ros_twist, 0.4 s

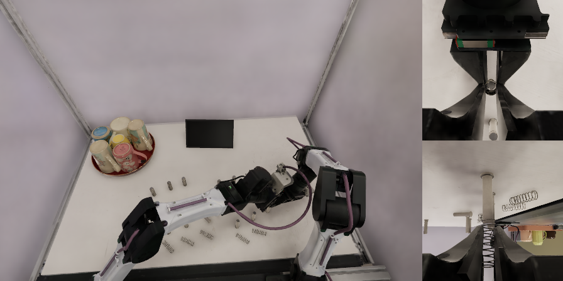R 260 -274 69, -18 46 -87, -94 -35 1, 14. L 255 -261 108, 28 -76 -59, -94 -35 1, 15. Camera -105 -46 859, 66 -1 -75, -5 -100 -3

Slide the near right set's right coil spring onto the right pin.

right_twist: {linear: {x: 0.000, y: -0.002, z: 0.007}, angular: {x: 0.01, y: 0.03, z: -0.01}}
right_gripper: {position: 0.046}
left_twist: {linear: {x: 0.002, y: 0.001, z: -0.021}, angular: {x: 0.04, y: 0.02, z: 0.00}}
left_gripper: {position: 0.013}
